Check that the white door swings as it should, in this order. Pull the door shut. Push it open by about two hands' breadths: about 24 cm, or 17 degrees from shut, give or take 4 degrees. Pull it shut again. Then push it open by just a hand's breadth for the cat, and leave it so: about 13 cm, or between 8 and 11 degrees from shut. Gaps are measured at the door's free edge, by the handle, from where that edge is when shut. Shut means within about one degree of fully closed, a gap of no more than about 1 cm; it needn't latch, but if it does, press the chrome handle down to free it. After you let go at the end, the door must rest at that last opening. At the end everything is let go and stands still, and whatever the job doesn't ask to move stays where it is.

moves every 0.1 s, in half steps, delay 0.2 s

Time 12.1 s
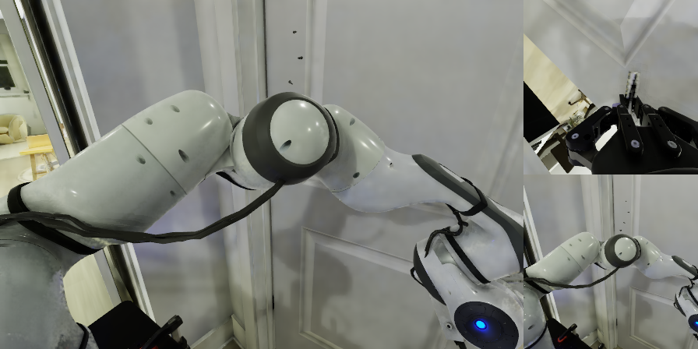C524 R637623364567541562482428567018e502528332

R510520497
R505520488
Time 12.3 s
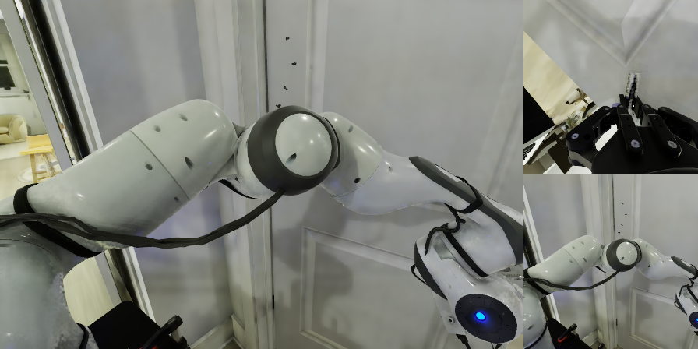C524 R640623368567541562481429567019e502531333

R503520486498506502490
R501520484498506502490
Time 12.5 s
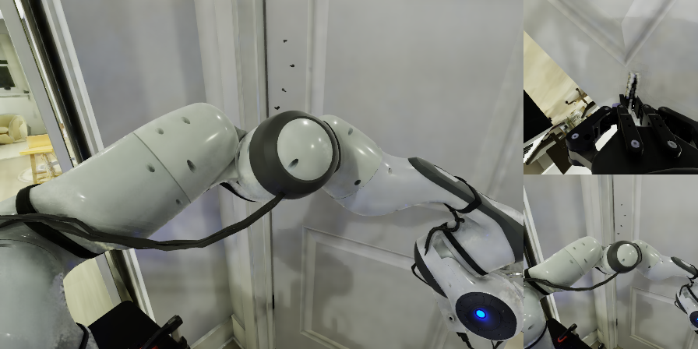C524 R641623368567541562481429567019e502532333

R501520484498506502490
R501520484498506502490
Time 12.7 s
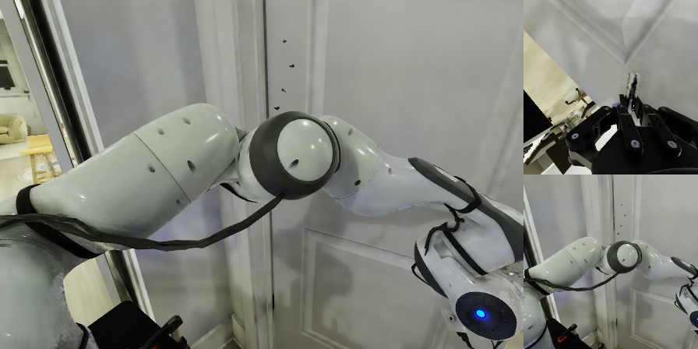C524 R641623369567541562481429567018e502532333

R488520467500506502490
R473520450500508504490
R445520420502508506490
R417520390504510506490
R393522366505510508490
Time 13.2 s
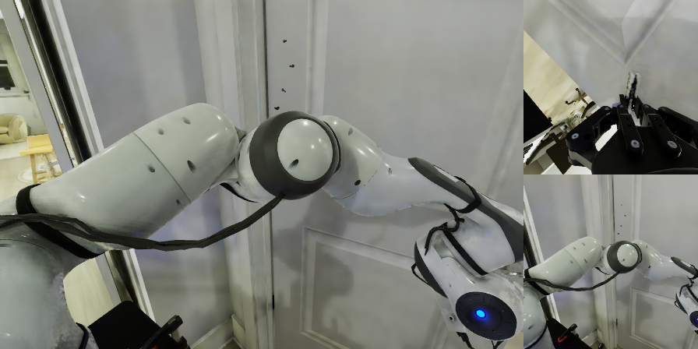C524 R641623368567541562481428567018e502531333

R374522353505510508490
R362520348503512508490
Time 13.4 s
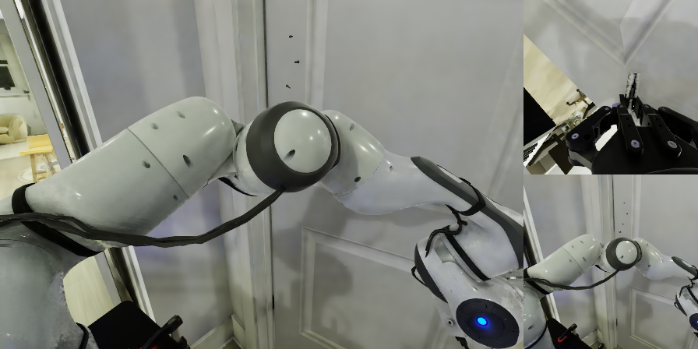C524 R637623364567541563482427566018e502528332

R356518352504512506490
R363516366502512506490
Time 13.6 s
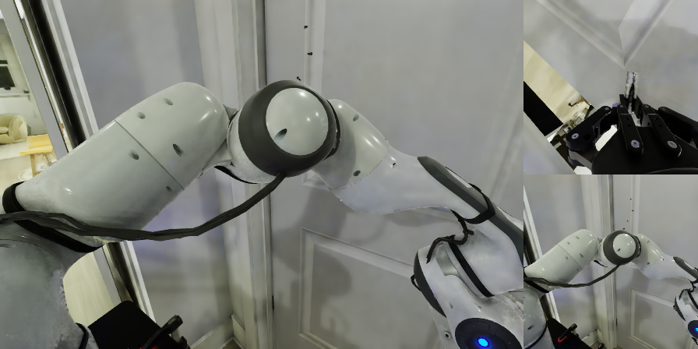C524 R631623357566540563484426565018e501522331

R372516381502512506490
R392514402502510504490
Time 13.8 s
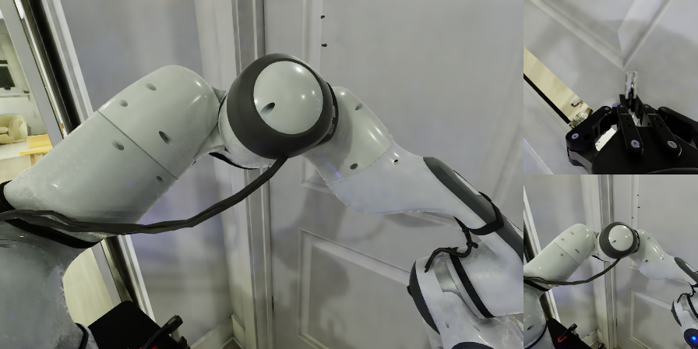C524 R623624349566541563486424564018e499515329

R411514422500508502490
R430514437500506502490
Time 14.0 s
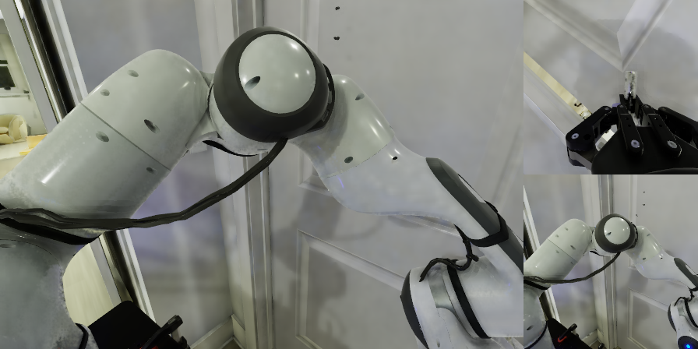C524 R616624343567541562488423563018e497510327

R442514446498506500490
R447514450
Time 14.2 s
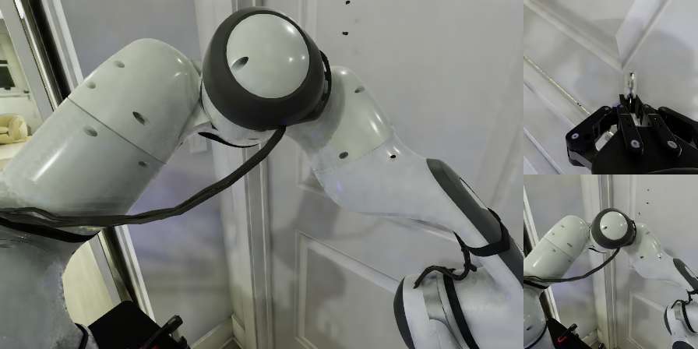C524 R611624339567541562489423562019e496507326

R449514452
R449514452498504500490
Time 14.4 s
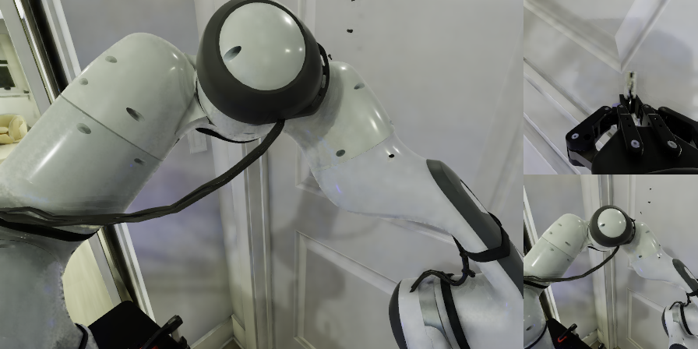C524 R608624337567541562490422562019e495505325

R447514452
R455514459
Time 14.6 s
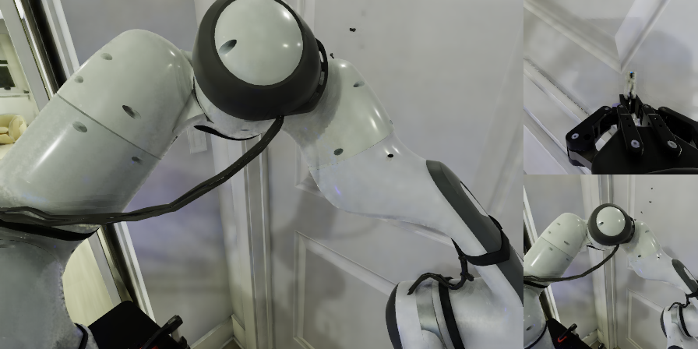C524 R606624336567541562490422562019e495504324

R462514463
R464516463
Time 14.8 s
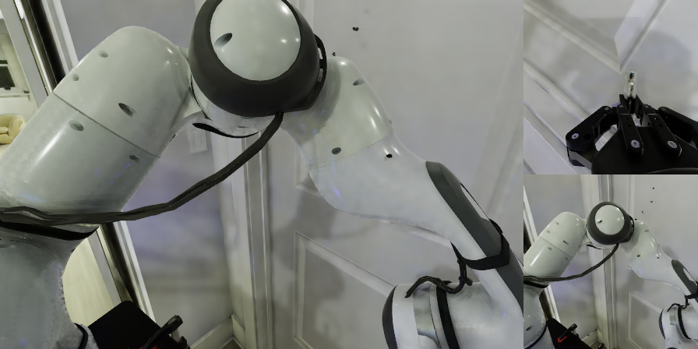C524 R605624334567540562491422561019e495504324

R464516463
R464516463
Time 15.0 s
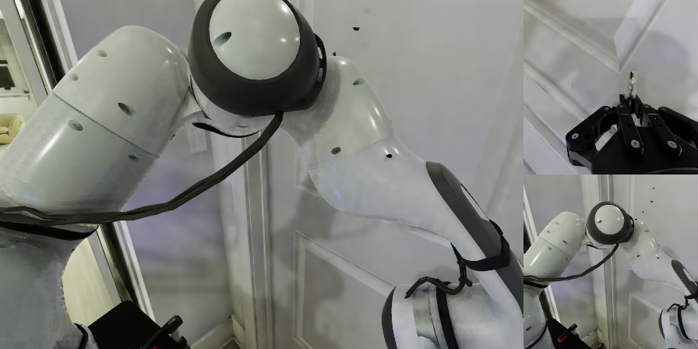C524 R604624334567540562491421561019e495504324

R464516463
R464516463
R464516463
R480516473494502500490
R495516484494502500490
R522516504492502497490
R550514524492502497490
R573500549509512513490
R585484570526522528490
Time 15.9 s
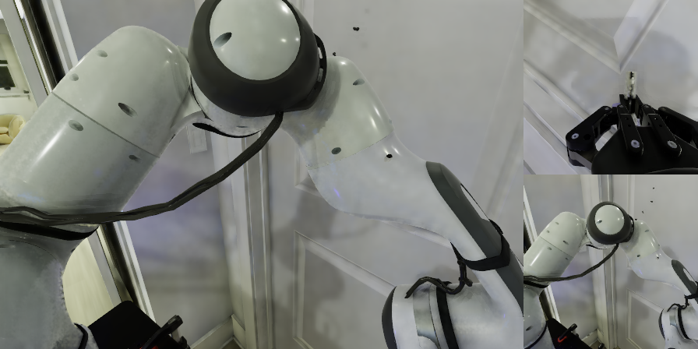C524 R605624335567540562490422561019e495504324

R585474574538528537490
R579470572541530539490
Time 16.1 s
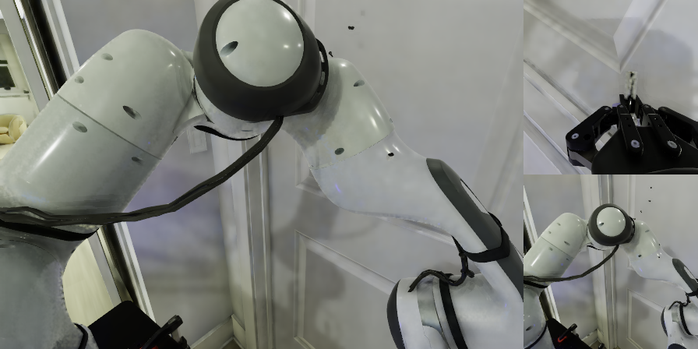C524 R609623338567541561494420560018e495505325

R566474557538526535490
R555476546534524530490
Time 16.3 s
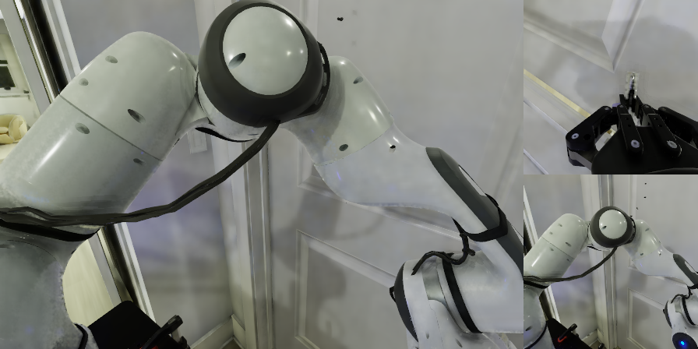C524 R615620344568542561505415552018e496506325

R542486533525516522490
R534492524517512513490
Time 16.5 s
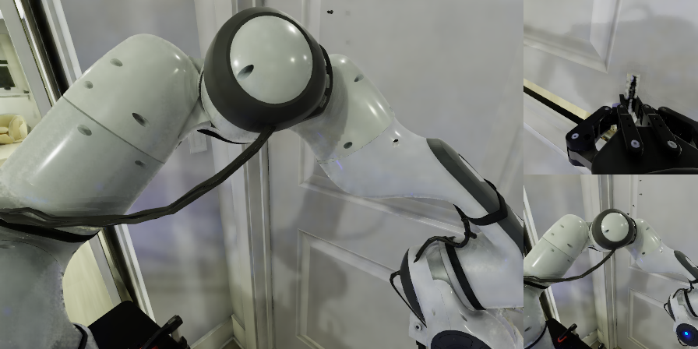C524 R620618349568542560516412544018e496507325

R523496514510508507490
R514500505508506505490
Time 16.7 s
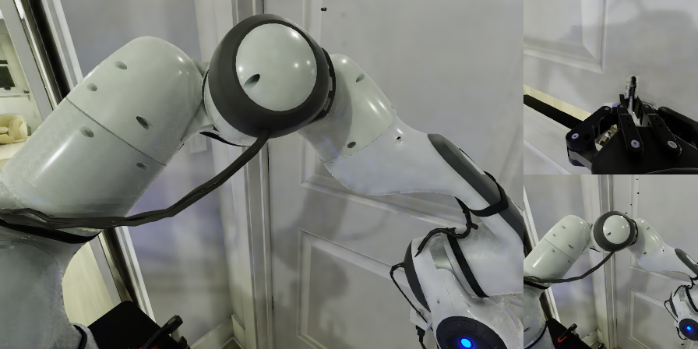C524 R623617352567542561522410539018e497508325

R508500499506506504490
R504500494504506502490
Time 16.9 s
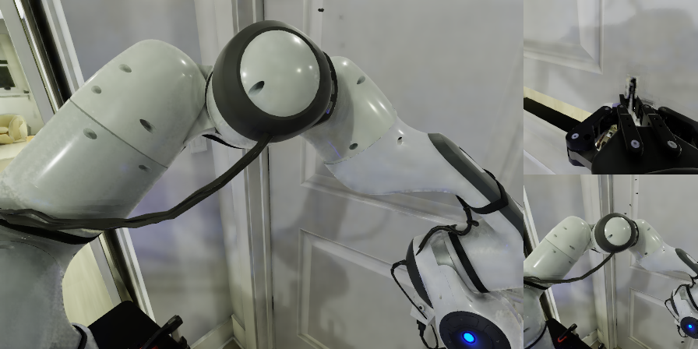C524 R624617353567542561523410537018e497509325

R502500494504506502490
R502500494504506502490
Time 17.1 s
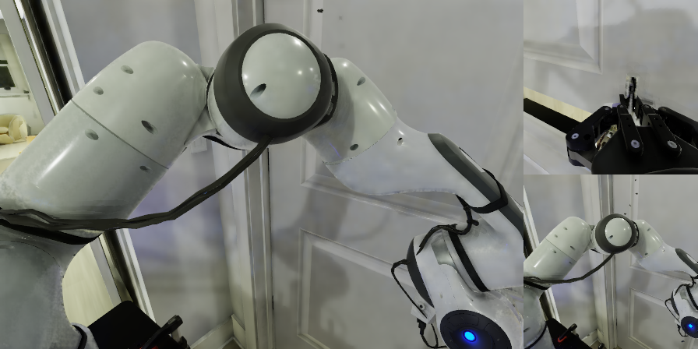C524 R625617354567542561523410537018e498510325

R502500494504506502490
R503500492504504502490
R500500496504504502539
R500500500504504502539
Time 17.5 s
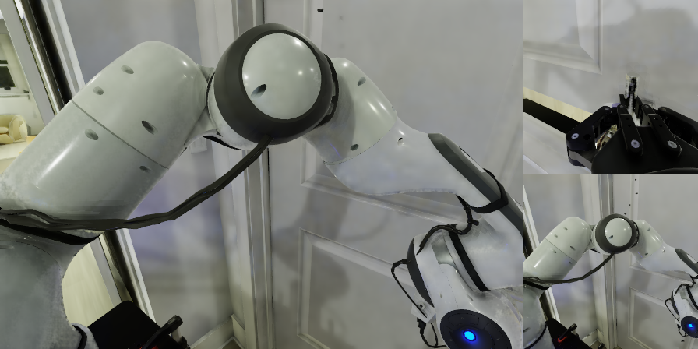C524 R625617354567542561523410536018e498510325

R500500498504504502539
R502494498502504500530
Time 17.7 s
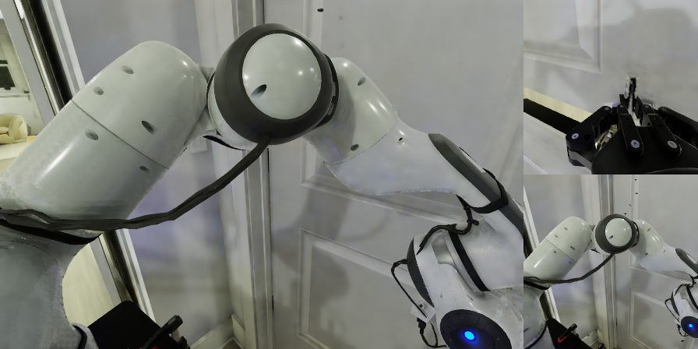C524 R625617354567542561524410536023e498510325

R501478486502504498521
R496466478502504496512
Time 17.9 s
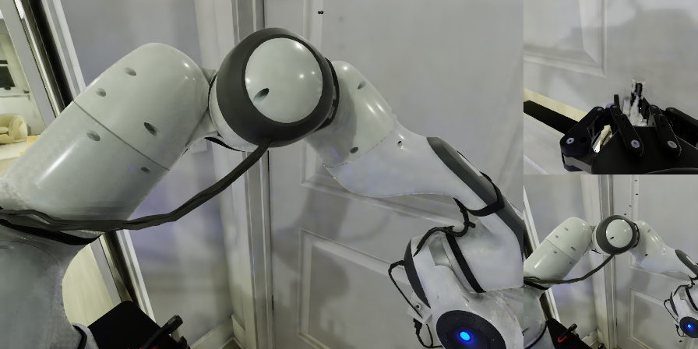C524 R624619355567543561525410536041e498510326

R477454462502504496512
R458442447502504496509
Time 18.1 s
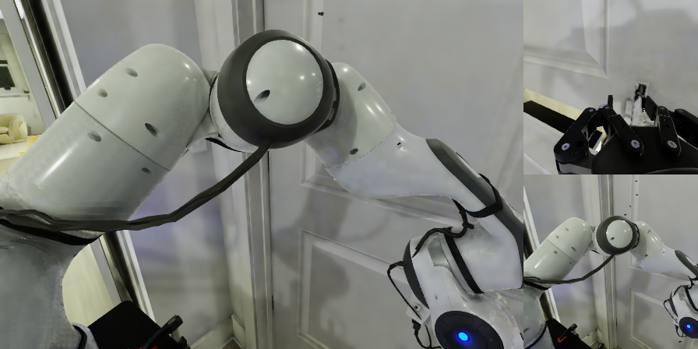C524 R623620355567544561526410536056e498511326

R437424431504504496520
R421410422504502494513
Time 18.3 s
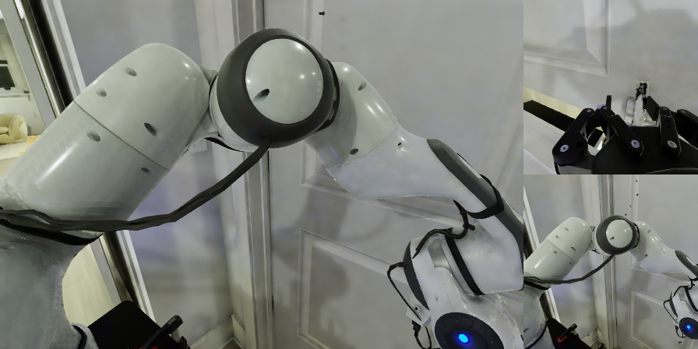C524 R623620353567544560527411536063e498510325

R417406426505500492520
R417408430507498492511
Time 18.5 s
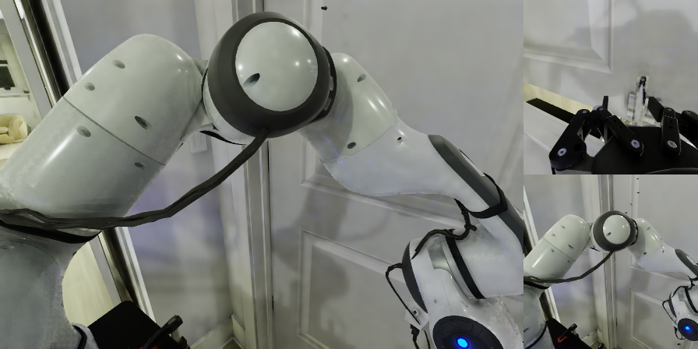C524 R619619349567545559528411537073e496506324

R428418445507498492509
R439428458507498492500
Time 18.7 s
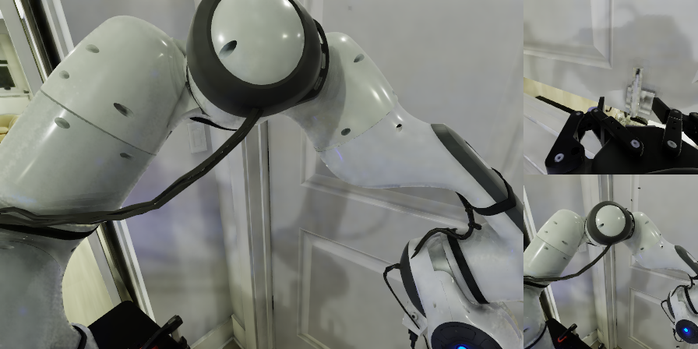C524 R615615343567546558528411537083e494501322

R456440473507500492500
R469450486507500492500
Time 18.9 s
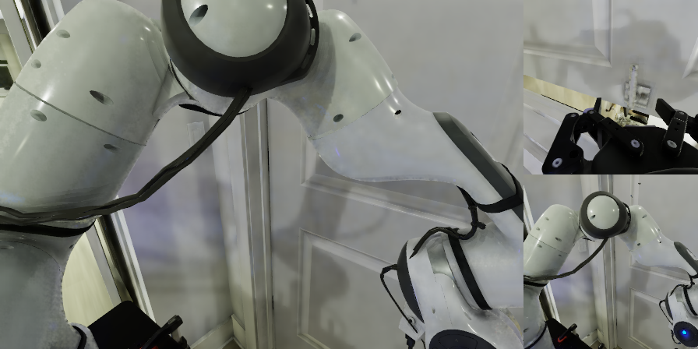C524 R611612339567546559528411537088e491496319

R481458491505500490500
R486462493505498490500
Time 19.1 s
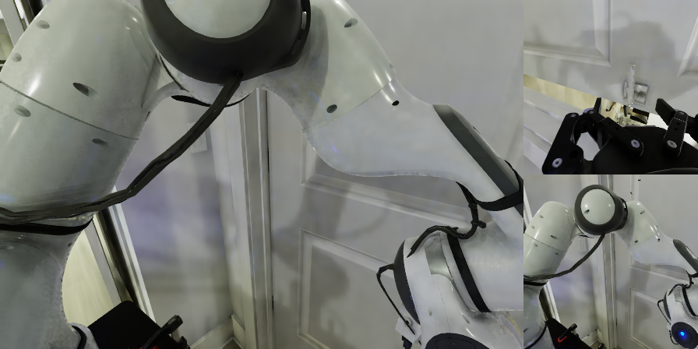C524 R608610338567546559529411536088e489494318

R490462493505498490500
R493466491505500492500
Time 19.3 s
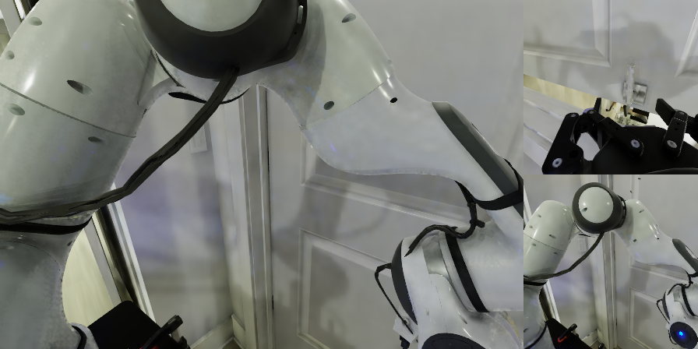C524 R607609338567545559528411536088e489493317

R495472492502502494500
R498484496
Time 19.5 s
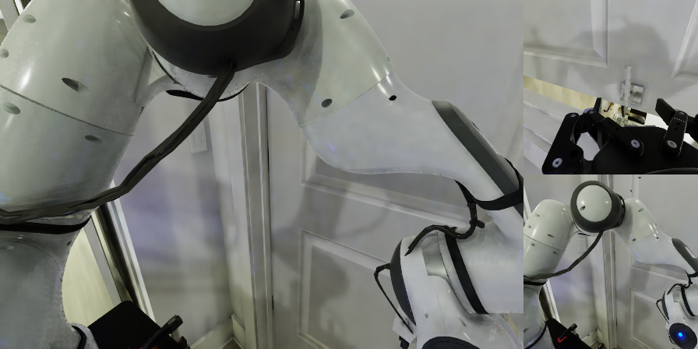C524 R606608338567543560526410536088e488492317

R500494500
hold
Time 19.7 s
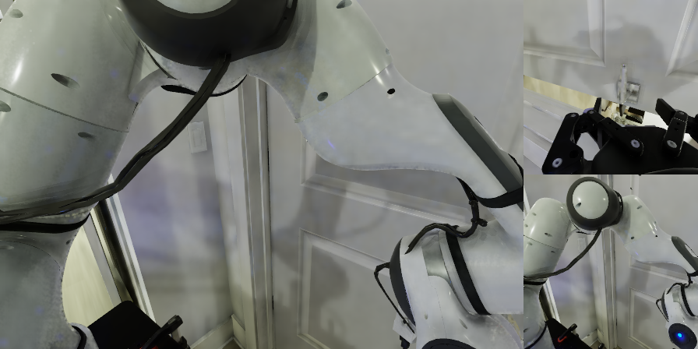C524 R606605337568542560525410535088e487490316

R504506500
R506506500
